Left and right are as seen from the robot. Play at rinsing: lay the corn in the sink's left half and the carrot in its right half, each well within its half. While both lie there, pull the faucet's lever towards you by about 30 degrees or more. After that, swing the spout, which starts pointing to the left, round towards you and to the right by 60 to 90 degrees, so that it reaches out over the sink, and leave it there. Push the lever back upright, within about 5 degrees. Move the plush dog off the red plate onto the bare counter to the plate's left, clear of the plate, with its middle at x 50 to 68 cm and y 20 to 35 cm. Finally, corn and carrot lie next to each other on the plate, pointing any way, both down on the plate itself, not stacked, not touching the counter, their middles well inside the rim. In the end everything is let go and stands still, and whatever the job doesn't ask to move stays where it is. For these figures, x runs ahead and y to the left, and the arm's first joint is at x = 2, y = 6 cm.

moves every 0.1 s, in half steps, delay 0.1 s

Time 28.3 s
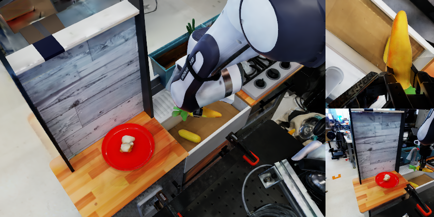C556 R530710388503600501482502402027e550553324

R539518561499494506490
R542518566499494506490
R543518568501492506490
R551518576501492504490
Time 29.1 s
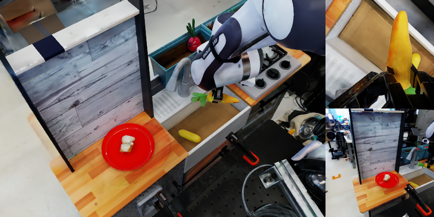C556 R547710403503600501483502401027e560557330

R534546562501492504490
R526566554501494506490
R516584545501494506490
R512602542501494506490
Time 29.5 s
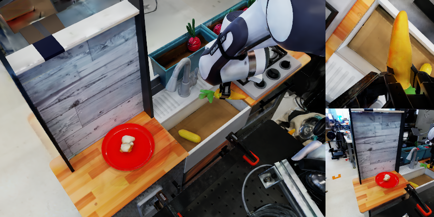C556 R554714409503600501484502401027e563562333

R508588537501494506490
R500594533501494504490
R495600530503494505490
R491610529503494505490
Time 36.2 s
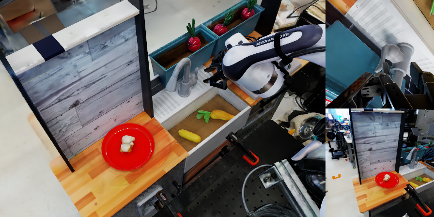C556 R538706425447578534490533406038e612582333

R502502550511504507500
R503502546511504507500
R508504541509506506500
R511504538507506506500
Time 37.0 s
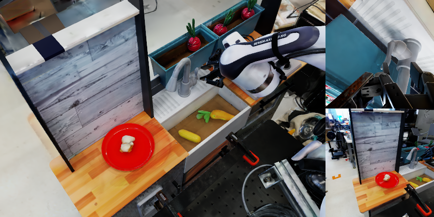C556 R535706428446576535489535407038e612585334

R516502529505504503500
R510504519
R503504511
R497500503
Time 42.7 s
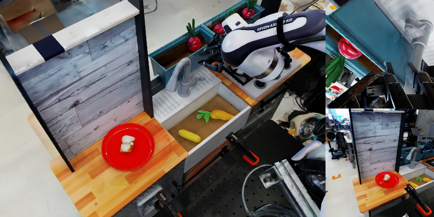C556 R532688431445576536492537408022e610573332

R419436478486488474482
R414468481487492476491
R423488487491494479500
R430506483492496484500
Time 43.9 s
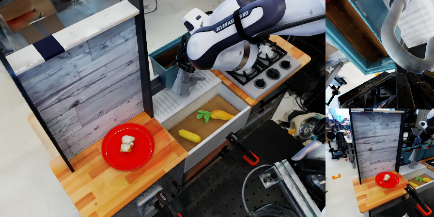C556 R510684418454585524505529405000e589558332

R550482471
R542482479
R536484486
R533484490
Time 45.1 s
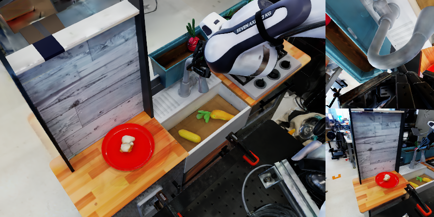C556 R521683413454586524503528404000e596554329

R509484498503496495500
R508486500
R506490499
R505496497
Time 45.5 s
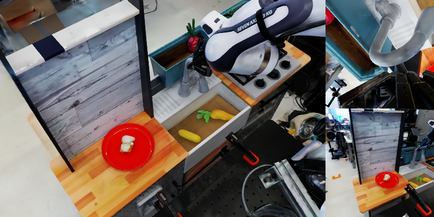C556 R522682414455586524505530405000e596553328

R505502497
R502504499
R500506500
R500504502
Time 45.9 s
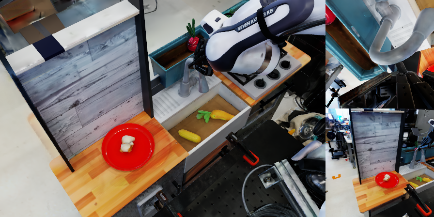C556 R522681413455586524506530405000e596552327

R498504501
R497502503
R497502503
R497500503
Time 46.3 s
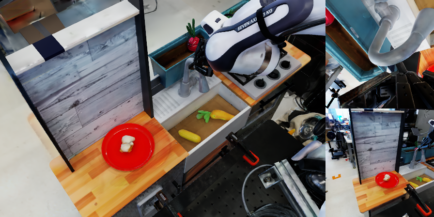C556 R523681413456586524506530405000e596552327

R497500503
R499498506
R499498506
R499498504
hold
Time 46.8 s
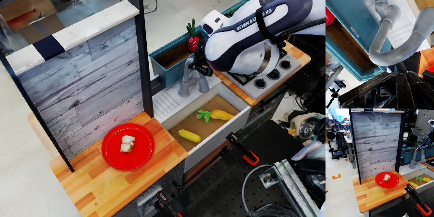C556 R522681413456586524506530405000e595552327

R502466490508488500500
R506432477516476500500
R533432490523466499500
R564446497525462500500
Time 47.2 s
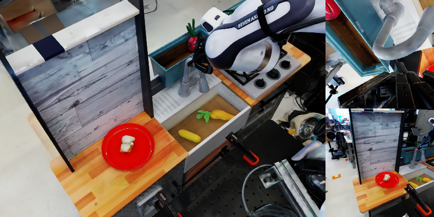C556 R522677414454585525511534407000e597551326

R574470501519468498500
R579490513520468501500
R569502523522466503500
R550506524521468505500
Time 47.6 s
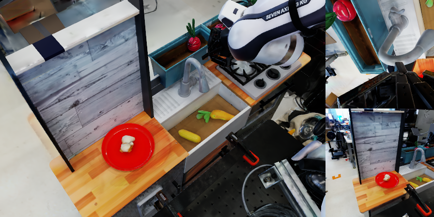C556 R534672415453585526527541413000e608550321

R544526531518474509500
R541544535517478508500
R533548535517480508500
R518564527512486509500
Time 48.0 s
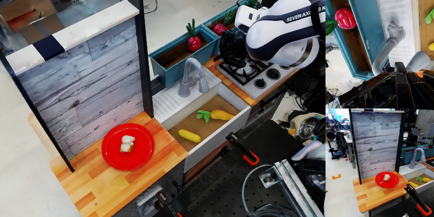C556 R543677417451583525539547420000e617556321

R507578520510492509500
R501592515506496508500
R495598513507498506500
R490600514509500506500
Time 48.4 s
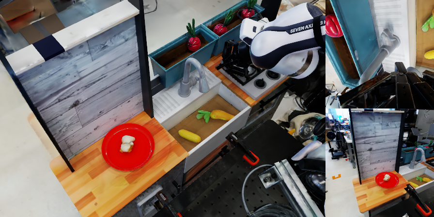C556 R547688417448582523541548423000e622567323

R488598516509500504500
R487570518511502505500
R487570518511502505500
R489574518509502504500
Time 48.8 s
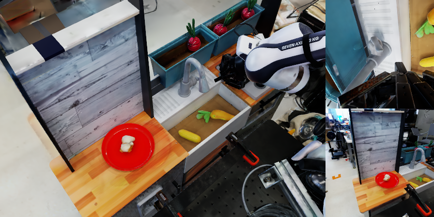C556 R546702416447582523542548423000e622577327

R492586515510502502500
R492566517509502504500
R475552527509502504500
R462538538509502504500
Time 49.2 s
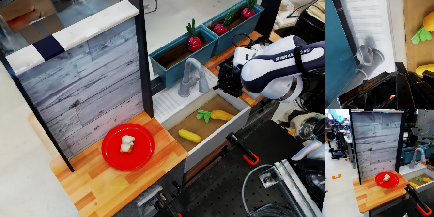C556 R546713416447582523542548423000e620585329

R451518556510502502500
R448506563510502502500
R456500555508502502500
R460486554505504503500
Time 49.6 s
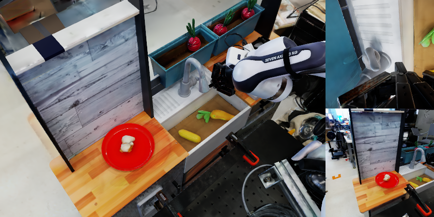C556 R541715421447581524543550425000e617589332

R462476553503504505500
R468476546501506504500
R473482537501506506500
R477490527499506506500
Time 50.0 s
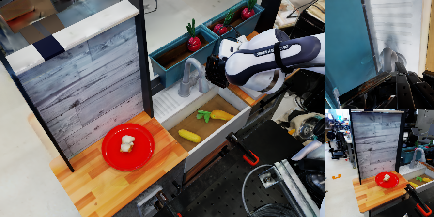C556 R536712428448581525544551426000e612590334

R483496519499506506500
R486498517499506506500
R486500513499506506500
R487502509499506506500
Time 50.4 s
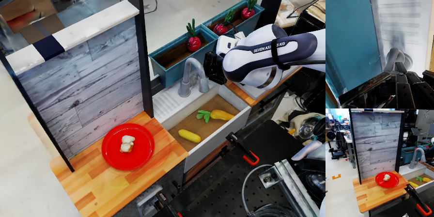C556 R535711430448581525544551426000e611590335

R488502507499506506500
R490502508499508506500
R490504506499508506500
R492504506499506506500
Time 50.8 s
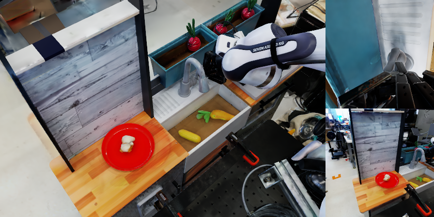C556 R535711430448582525544551426000e610590335

R492504506501506506500
R494502507501504504500
R497500505
R499498504
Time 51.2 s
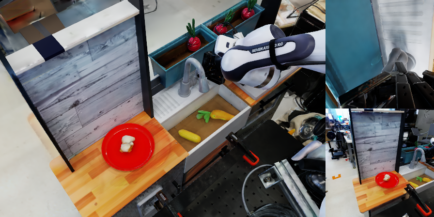C556 R533712431447581526541551424000e610591335

R501496502
R502496500
R502496499
R503498497
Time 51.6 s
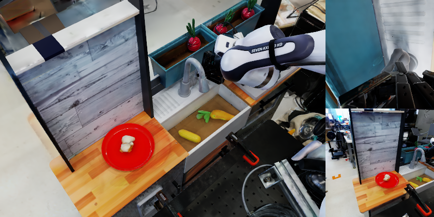C556 R533711431447580526540552424000e610592335

R503498497
R501498494
R499498494
R499500494
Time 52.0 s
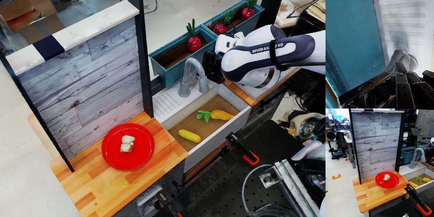C556 R534711432447580527540552425000e610592335

R497500495
R499500496
hold
hold
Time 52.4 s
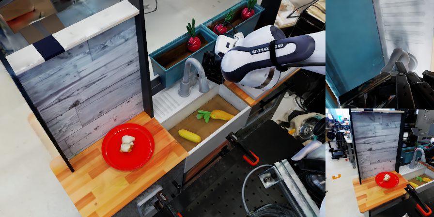C556 R533711431447580527540552425000e611592335

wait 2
R527476490494516501500
R554454482489530502500
R578436468483542502500
R597424456480548499500
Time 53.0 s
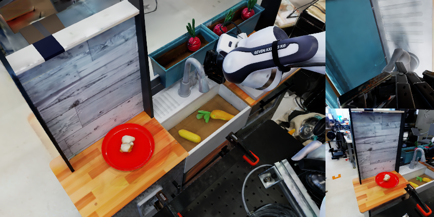C556 R536709431447579530532552421000e612589334

R598422435476550498500
R592422419474552496500
R575432403474550496500
R561442393475548494500
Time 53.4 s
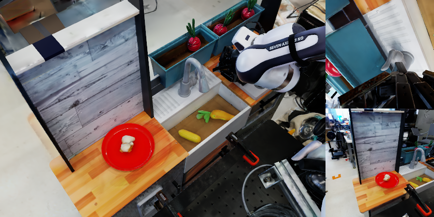C556 R547699425452580535509545411000e616575330

R547454407481538493500
R533462405481540493500
R523466407481542493500
R515472421483536492500
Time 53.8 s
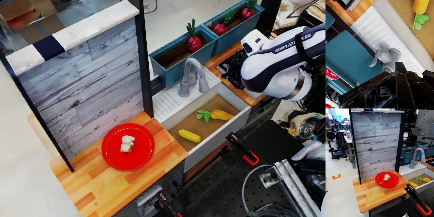C556 R552694412458583536490536407000e612561326

R494478424485536492500
R480484429485540492500
R479488441487536493500
R463496448487538493500
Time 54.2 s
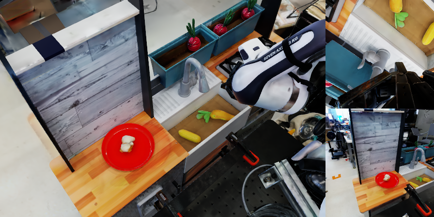C556 R549693400464586536473528408000e603552325

R455500456487540495500
R460502470489536495500
R451504472489538495500
R446508475487540495500
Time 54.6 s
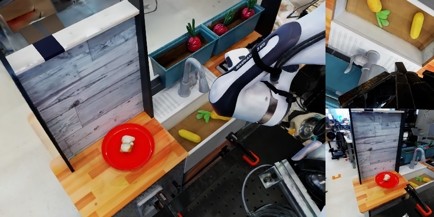C556 R541695393470589536458521412000e590549327

R455506481489536495500
R445504482489536495540
R437506487490540498540
R446504495490536498540
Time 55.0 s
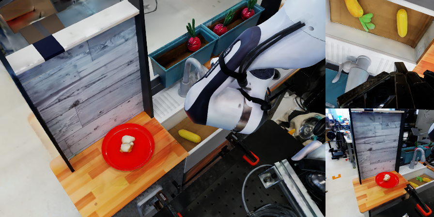C556 R531698386478592533442515420006e573549327

R434506494490538500540
R426510492487540501540
R434508494487536501540
R421510493487536501540
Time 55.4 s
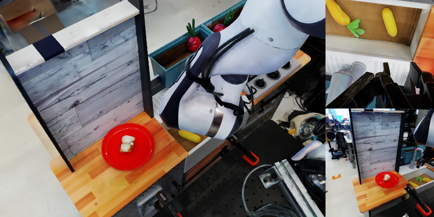C556 R523701382485594532428511432041e557549323

R416512492487538503531
R423508496489534503523
R411510493489536503514
R408514490488540505505
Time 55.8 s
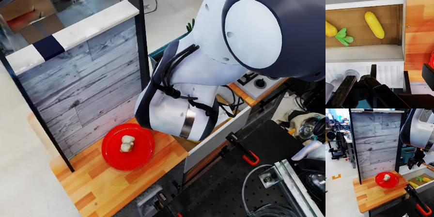C556 R513703378490596527417507445074e539550315

R417516494491536504500
R407520492491536504500
R404526489489538503500
R415524494491534504500
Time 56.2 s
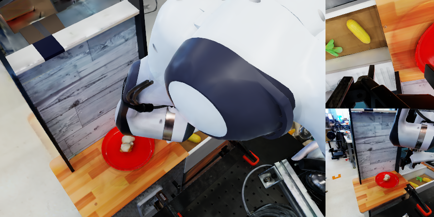C556 R503705374494597523408503461076e524552302

R407524494491536504500
R401526490488538505500
R411522493489532503500
R405522491489532503500
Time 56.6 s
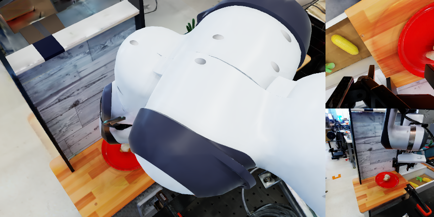C556 R494708371497598519402501478076e515557293

R406522489489532503500
R408520490489530503500
R427514497491520502500
R433512496493516502500
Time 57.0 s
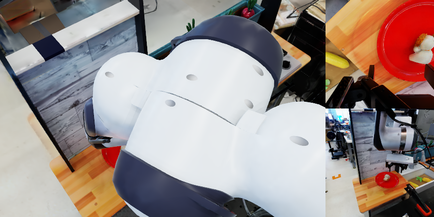C556 R483712368498599513400499497076e509563288

R439510497493514502500
R439508496493512502500
R442506494493510502500
R446504493493508502500
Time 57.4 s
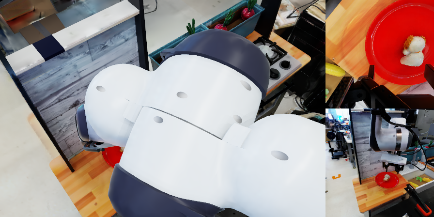C556 R478714367499599511400498507076e507567286

R448502494496506501500
R450502494496506501500
R450502492496506501500
R452502493495504503500
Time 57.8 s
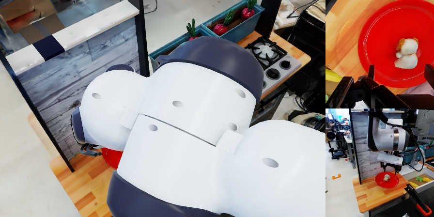C556 R475714366499600509401498512076e506569286

R458500494
R464498497
R466496496
R468496496
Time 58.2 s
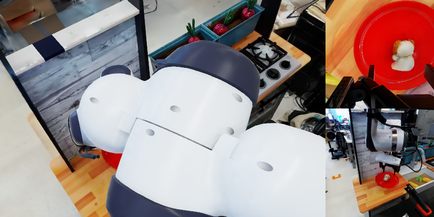C556 R473715366499600508401498515076e506570285

R468496496
R468496496
R472496497
R480498497
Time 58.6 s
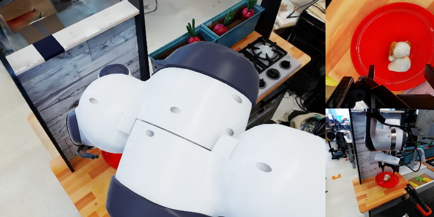C556 R471715366498600507401497514076e506570285

R490500498
hold
hold
hold
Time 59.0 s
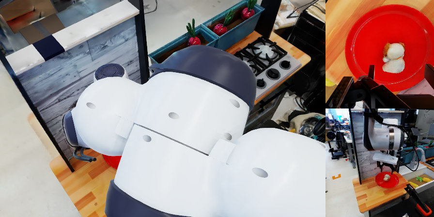C556 R469715365498600507401497513076e505571285

hold
hold
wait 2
R498528501496500501500
R497558505494500501500
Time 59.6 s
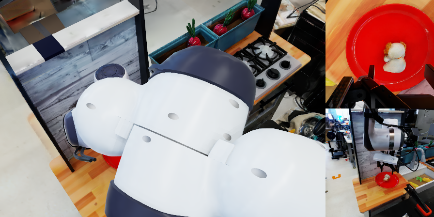C556 R469715366498600507401498513076e505572285

R495586511492500500500
R495580513493500502500
R493568513
R491550510
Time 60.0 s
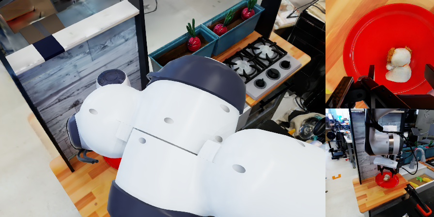C556 R470723366500600504401499514076e505577287

R486530507
R485518504
R487510503499498504460
R491508502499498504460
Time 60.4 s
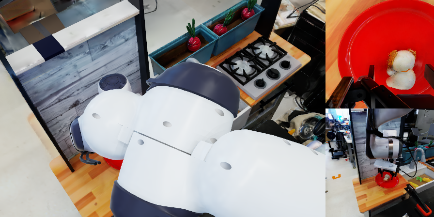C556 R470728367500600504401499514075e504582289

R493506502499500504460
R495506503499500504460
R495506503499500504460
R497504503500498502460
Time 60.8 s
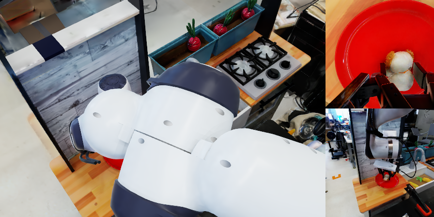C556 R469728366499600503401498514042e504582290

R499502504501498502463
R500502502502496500472
R500502500502498500475
R500500500502498499475
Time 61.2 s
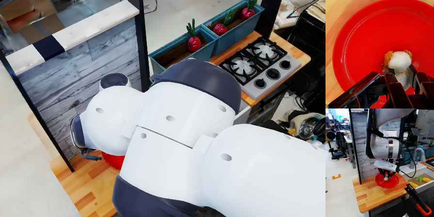C556 R469729367498600503401497514025e505582291

R502500500500498498475
hold
hold
hold
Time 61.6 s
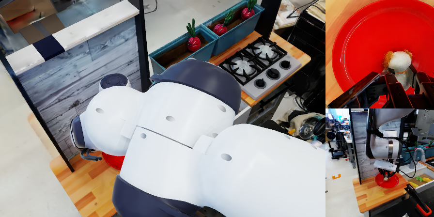C556 R468729367498600503401497513025e505582291

hold
R502498499
R502494499
R497448495
R494402490
R495406486
R501422478
R511450474494504499490
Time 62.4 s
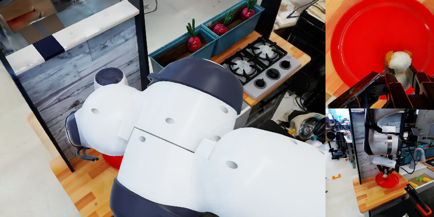C556 R466723369497600506401497511025e505579289

R520472476495506497490
R521482480495504497490
R516484483497504497490
R507486489
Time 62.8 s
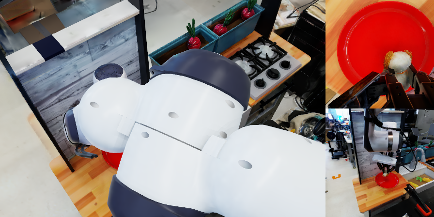C556 R467718367497600505401497512025e505575288

R499488494
R497494497
hold
R499502504
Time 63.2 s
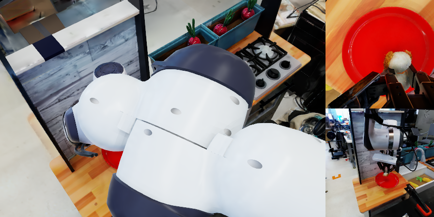C556 R468716365498600503401498513024e506572287

R501504504
R499504504
R499504504
R499504504
R499504504
R499504504
R499504504
R485504478500488500490
R471502450500476500490
R467502442500474500490
R459500424500468502490
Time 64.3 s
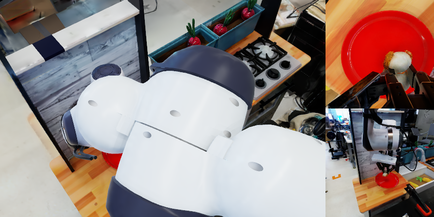C556 R466716363499600503400498509024e505572285

R458498418501464502490
R468494430501466502490
R467490426501464502490
R466486422501462504490
